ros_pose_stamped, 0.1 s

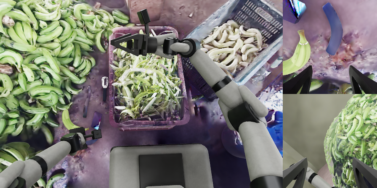R 509 177 548, -13 95 28, 59 30 -75, 67. L 230 398 106, -2 13 -99, -97 -22 -1, 55. Camera 177 114 1032, 31 -3 -95, -2 -100 3
right_pose: {position: {x: 0.5085, y: 0.1769, z: 0.5481}, orientation: {x: -0.553, y: -0.238, z: -0.211, w: 0.770}}
right_gripper: {position: 0.0673}
left_pose: {position: {x: 0.2298, y: 0.3979, z: 0.1059}, orientation: {x: -0.780, y: 0.622, z: 0.047, w: 0.045}}
left_gripper: {position: 0.0555}

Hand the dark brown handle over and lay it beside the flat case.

finished: true
